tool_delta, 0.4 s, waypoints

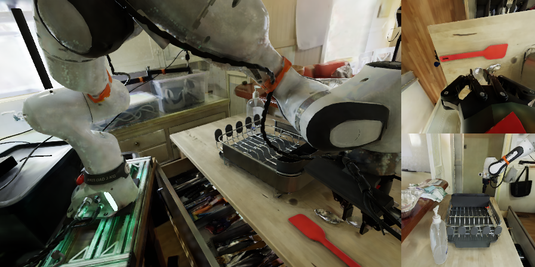R 307 408 316, 7 100 3, -33 0 94, 32. Camera 494, -5 43 90, 99 11 0

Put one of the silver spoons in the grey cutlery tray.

R503501498500501500469
